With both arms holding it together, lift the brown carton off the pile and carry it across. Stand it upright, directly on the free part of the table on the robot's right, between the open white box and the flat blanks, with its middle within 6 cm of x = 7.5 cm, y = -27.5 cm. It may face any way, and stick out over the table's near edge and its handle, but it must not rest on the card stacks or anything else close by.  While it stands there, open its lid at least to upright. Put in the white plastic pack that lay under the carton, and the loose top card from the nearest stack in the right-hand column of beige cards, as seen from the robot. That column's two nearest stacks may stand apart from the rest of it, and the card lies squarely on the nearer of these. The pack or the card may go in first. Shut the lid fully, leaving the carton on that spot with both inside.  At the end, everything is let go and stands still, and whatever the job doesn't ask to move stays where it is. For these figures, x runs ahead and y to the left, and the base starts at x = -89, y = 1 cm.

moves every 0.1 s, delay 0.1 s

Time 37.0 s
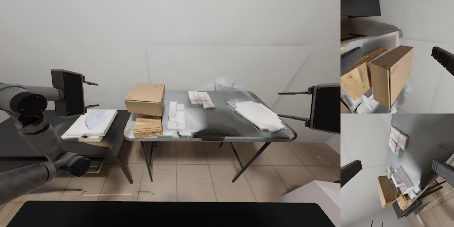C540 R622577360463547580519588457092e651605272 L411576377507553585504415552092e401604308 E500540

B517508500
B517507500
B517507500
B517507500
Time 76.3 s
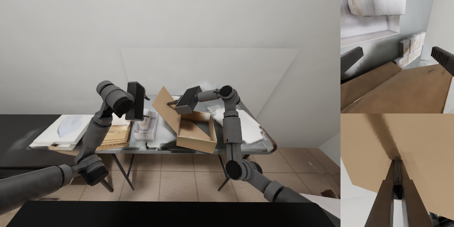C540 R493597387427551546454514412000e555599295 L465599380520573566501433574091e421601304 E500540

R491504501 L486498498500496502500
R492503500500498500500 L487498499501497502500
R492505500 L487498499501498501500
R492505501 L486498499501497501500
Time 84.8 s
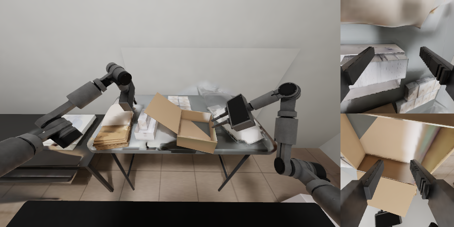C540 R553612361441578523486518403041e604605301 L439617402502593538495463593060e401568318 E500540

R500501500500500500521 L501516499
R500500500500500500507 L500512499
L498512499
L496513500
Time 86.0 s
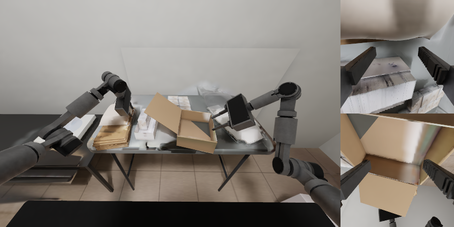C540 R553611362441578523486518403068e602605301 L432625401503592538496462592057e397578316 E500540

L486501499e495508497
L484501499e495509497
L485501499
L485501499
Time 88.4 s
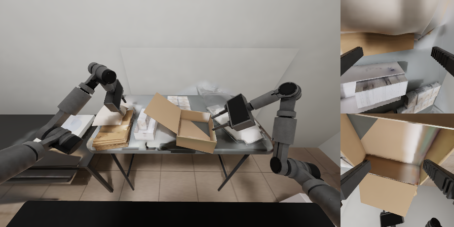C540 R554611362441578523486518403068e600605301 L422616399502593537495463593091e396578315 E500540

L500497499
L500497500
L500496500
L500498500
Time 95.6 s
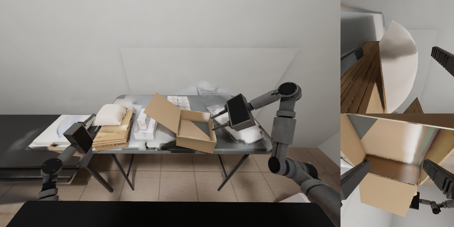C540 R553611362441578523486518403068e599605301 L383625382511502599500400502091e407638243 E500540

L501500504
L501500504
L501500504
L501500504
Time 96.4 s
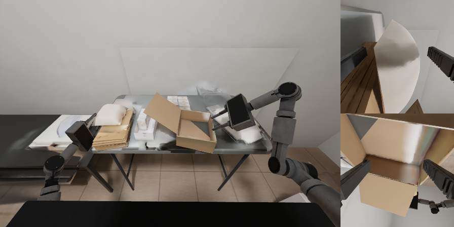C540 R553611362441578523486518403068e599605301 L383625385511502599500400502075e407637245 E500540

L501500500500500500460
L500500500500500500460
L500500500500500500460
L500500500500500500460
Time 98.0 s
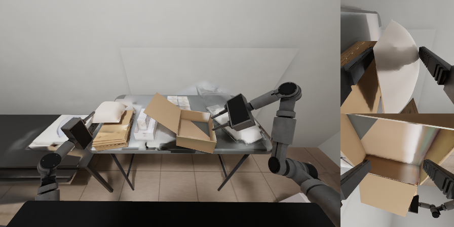C540 R553611362441578523486518403068e599605301 L384616383511503599501400503058e410637248 E500540

L499492499
L499497500
hold
hold
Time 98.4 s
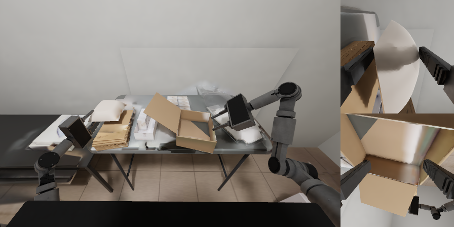C540 R553611362441578523486518403068e599605301 L384614383511503599501400503058e411637249 E500540

L505495501500501500490e501500502
L517484504500503500490e503499509
L530470506500505501490e506497517
L536459506500506502490e509495524
L535451503499505502490e510492529
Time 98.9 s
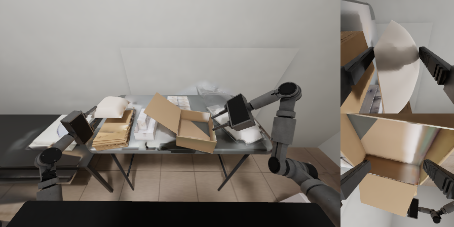C540 R553611362441578523486518403068e599605301 L394603385517504598503400503058e413635255 E500540

L529448499e511491530
L520450495500499500490e512490528
L512456493500497499490e511490524
L505465492501497498490e508491519
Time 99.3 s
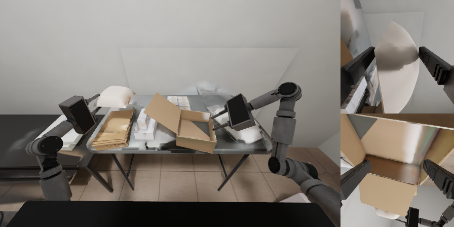C540 R553611362441578523486518403068e599605301 L403586383517505598503400505058e417632265 E500540

L502478494501498498490e505495512
L501491498e502498505
hold
hold
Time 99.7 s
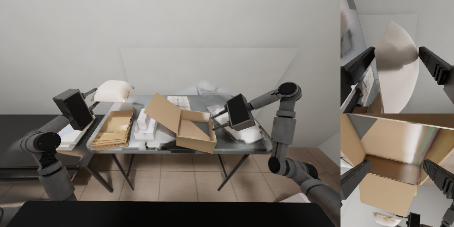C540 R553611362441578523486518403068e599605301 L404578382515505599502400504058e419630270 E500540

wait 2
L503500501e500500501
L513501503498502499490e500499502
L525501506497503499490e500498505
L536500509496504499490e500498507
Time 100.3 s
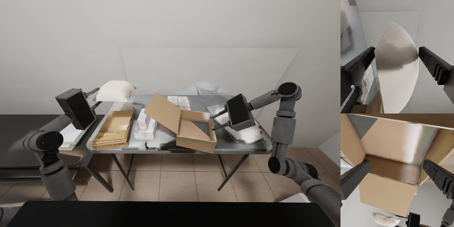C540 R553611362441578523486518403068e599605301 L408578383517506598501400506058e419630271 E500540

L546499508496505499490e500497508
L552497506496504500490e501497509
L556496503496504501490e502496510
L558494499498504501490e502496510
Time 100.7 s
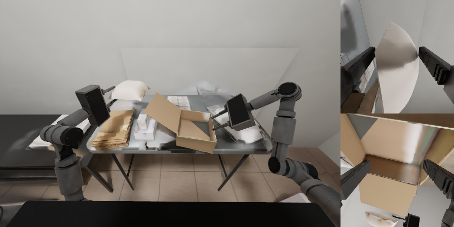C540 R553611362441578523486518403068e599605301 L428578386523512597500401512058e419628274 E500540

L557491495499503501490e502496509
L554489490501502502490e503495509
L549487487502502501490e503496508
L543488486503502501490e503496507
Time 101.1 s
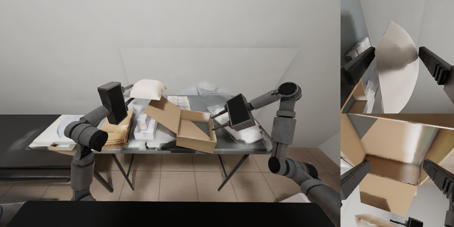C540 R553611362441578523486518403068e599605301 L452574383528513595501401513058e420626278 E500540

L535489486503501501490e503497506
L526491488503500500490e503497505
L515494493e501498503
L505498498e501499501
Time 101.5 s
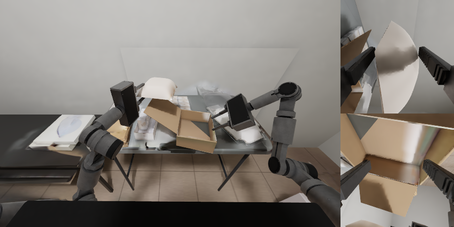C540 R553611362441578523486518403068e599605301 L466569377529509595501400509058e421625280 E500540

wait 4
B498495500
B497490500
B496485500
B496483500
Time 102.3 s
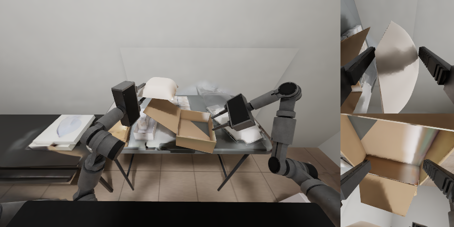C541 R558611360441578523485518403068e603605299 L471569376529509595502400509058e425625279 E500540

B496482500
B496482500
B495482500
B495482500
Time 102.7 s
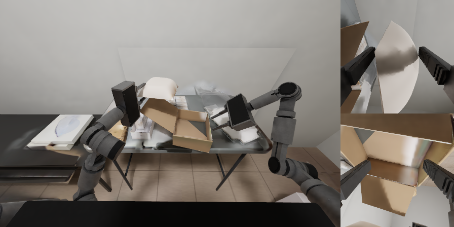C540 R558610362442578524484518403068e602604301 L471568379530509595502400509058e424624283 E500540

B495482500
B495482500
B495482500
B495482500
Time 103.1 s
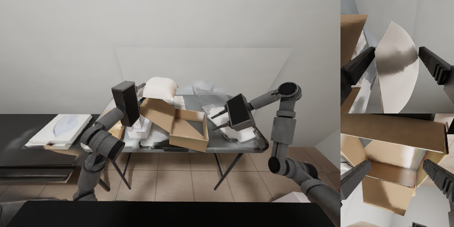C540 R554612355442578524485518403068e599606294 L467570371530509595502400509058e420625275 E500540

B496482500
B496482500
B496482500
B495482500
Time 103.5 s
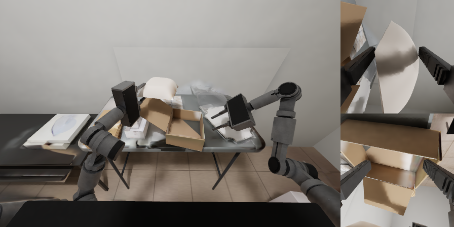C540 R560613355441578523486518403068e605607294 L473571370529509595502400509058e427627273 E500540

B495482500
B495482500
B495483500
B495483500
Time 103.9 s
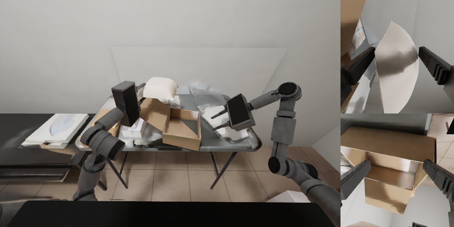C540 R558614362441578523486518403068e603608301 L471572377529509595502400509058e425628280 E500540

B495483500
B496482500
B496482500
B496482500
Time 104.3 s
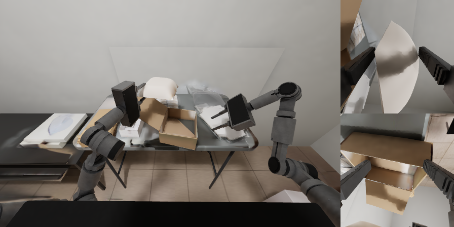C540 R558611358441578523486518403068e603604298 L471568374529509595502400509058e425624277 E500540

B495482500
B495482500
B495482500
B495482500
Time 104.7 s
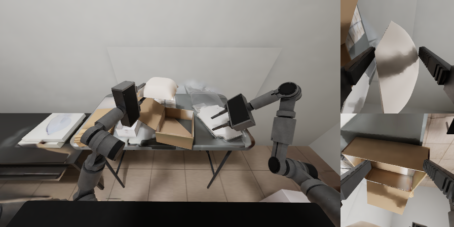C539 R557610362442578524484518403068e601604301 L470568379530509595502400509058e423623283 E500540

B495482500
B495482500
B496482500
B496482500
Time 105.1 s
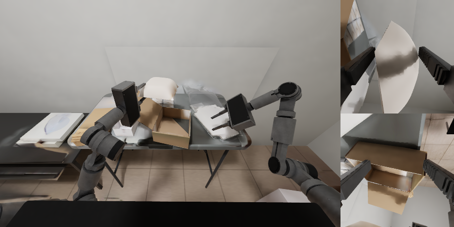C540 R560611359441578524485518403068e606605298 L473569374529509595502400509058e428625278 E500540

B496482500
B495482500
B495482500
B495482500
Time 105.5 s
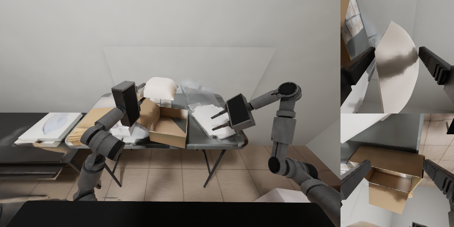C540 R556610361441578524485518403068e602604301 L470568377529509595502400509058e424624281 E500540

B495482500
B495482500
B495482500
B496482500
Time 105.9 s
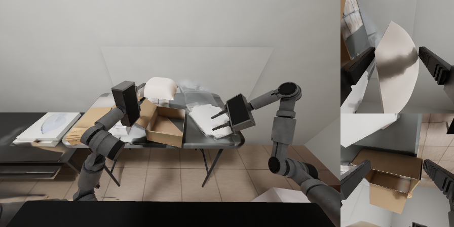C540 R560614362441578524485518403068e605608301 L473572378530509595502400509058e427627281 E500540

B496483500
B496483500
B495483500
B495482500
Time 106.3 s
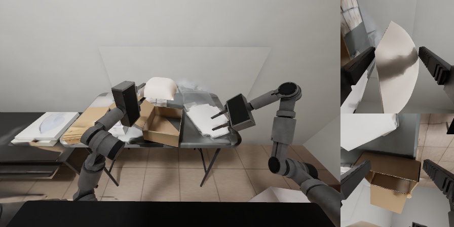C540 R558613360441578524485518403068e603606299 L471570376530509595502400509058e425626280 E500540

B495482500
B495482500
B497487500
B498492500
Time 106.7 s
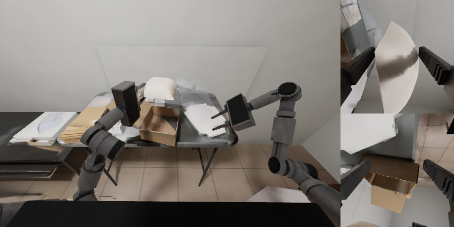C540 R555609359442578524484518403068e599602298 L468567375530509595502400509058e421622279 E500540

hold
hold
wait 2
L505506501498502500490e493498506
L515522504491505501490e478491520
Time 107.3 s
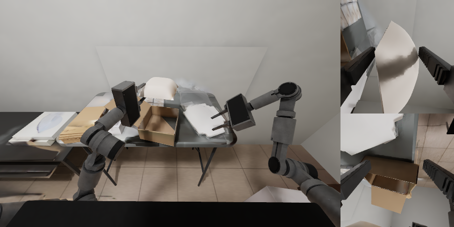C540 R557612360441578524485518403068e602606299 L471570377531510595501401510058e421624283 E500540

L517542509484505503490e464481533
L505553513480501505490e456474538
L488551514481497505490e458472533
L483533510487496504490e471479521
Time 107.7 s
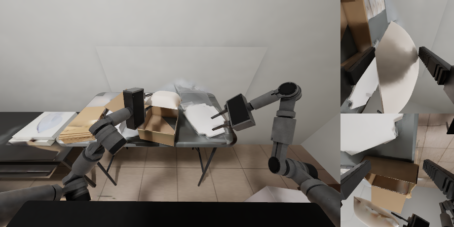C540 R557612360441578524485518403068e602606299 L475588380533533588506406533058e411618292 E500540

L491512505495497502490e489490509
L498501501
hold
hold
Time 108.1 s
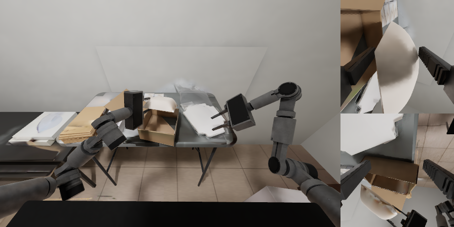C540 R557612360441578524485518403068e602606299 L472594382529541587507409540058e404613297 E500540

hold
L498507501499500501490
L498513502497500501490
L498515502497500500490
L498514502497500500490e504507493
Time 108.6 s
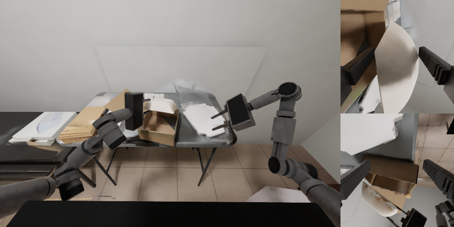C540 R557612360441578524485518403068e602606299 L471597382529543586508410543058e404614297 E500540

L498515501497500501490e506507493
L499515501496500501490
L498514502496500500490
L498510501
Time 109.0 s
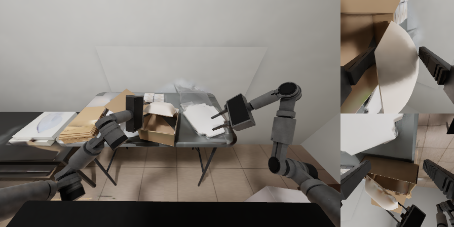C540 R557612360441578524485518403068e602606299 L470603383528547583508412547058e404616294 E500540

L500510500
L500513499
L500515499
L500515499
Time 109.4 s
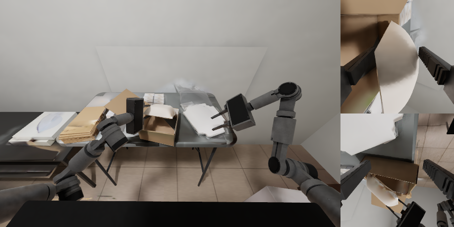C540 R557612360441578524485518403068e602606299 L470609383529548583508413548058e404619292 E500540

L499515499e502511488
L499515499e503511487
L500515498
L500510499
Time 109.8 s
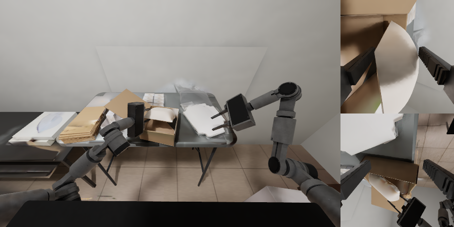C540 R557612360441578524485518403068e602606299 L470615383529548583508413548058e403622287 E500540

L500511499
L500513499
L500509499
L500505503498498505517
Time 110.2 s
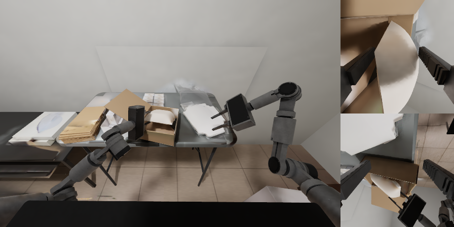C540 R557612360441578524485518403068e602606299 L470619382528548583508413548058e404623286 E500540

L501505507496497509517
L503504506493498507522e523488515
L504505503490500504510e522487515
L505505502488500503513
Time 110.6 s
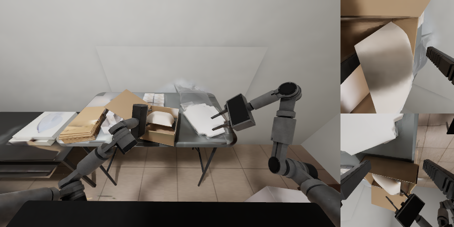C540 R557612360441578524485518403068e602606299 L471621385521558578514419557082e410619291 E500540

L504504502488500504509
L503506499489501503500
L502509497489501503500
L502511497489501503500
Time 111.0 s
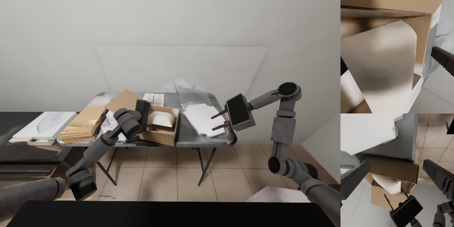C540 R557612360441578524485518403068e602606299 L472623385518570569517429568091e416613297 E500540

L502510497489501503500
L502512496487501504500
L502513495485501504500
L502508496489500503500
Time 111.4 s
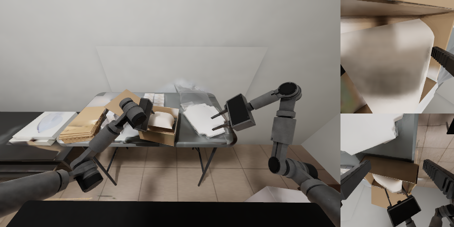C540 R557612360441578524485518403068e602606299 L472628384515583554520444580092e420606302 E500540

L501503495491500503500
L500502493489501503500
L499496492493501502500
L499490492
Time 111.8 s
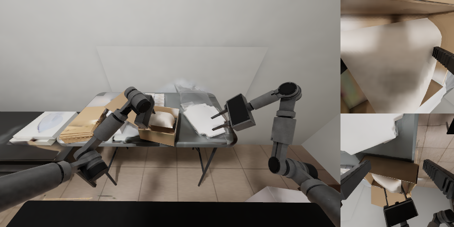C540 R557612360441578524485518403068e602606299 L473627382512589543521455587095e425598306 E500540

L498490492
L499489494
L499488496501501500500
L499487496502501500500
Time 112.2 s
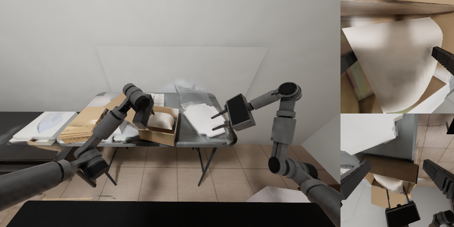C540 R557612360441578524485518403068e602606299 L472625379511590541522457588093e425596307 E500540

L499487496502501500500
L499487496503501500500
L499492497
L499493497501500500500
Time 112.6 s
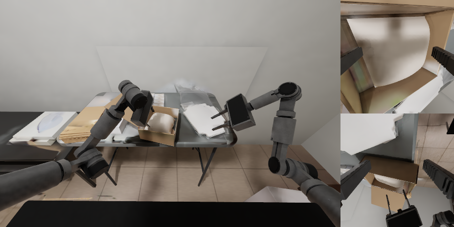C540 R557612360441578524485518403068e602606299 L472618378513588545522453585093e425596307 E500540

L499490496502500500500
L499488496503501500500
L499487496
L499492497501500500500
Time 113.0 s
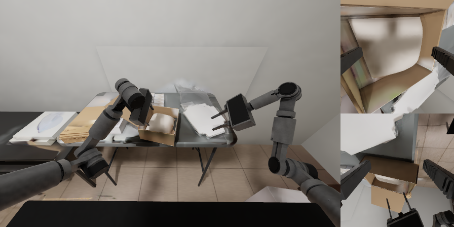C540 R557612360441578524485518403068e602606299 L472614377513587548522450584092e425596307 E500540

L499492497503500500460
L498490496504501499460
L497488496504501499460
L496488495504500500460
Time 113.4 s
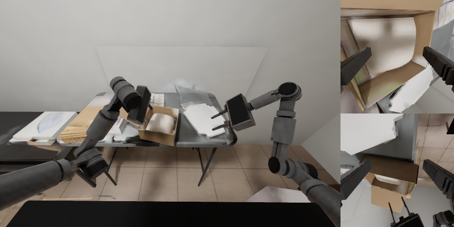C540 R557612360441578524485518403068e602606299 L472608375515584552521446581063e425596307 E500540

L497488495504500500460
L497489495504501500460
L497492497503501500470
L498497499501501500483
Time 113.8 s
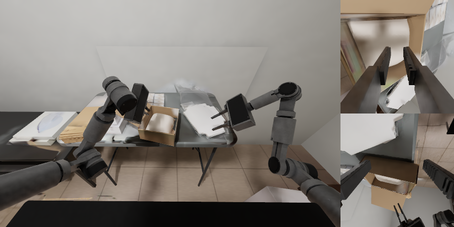C540 R557612360441578524485518403068e602606299 L470603374516580558520440578004e424596307 E500540

hold
hold
hold
hold
L500502499e500500500
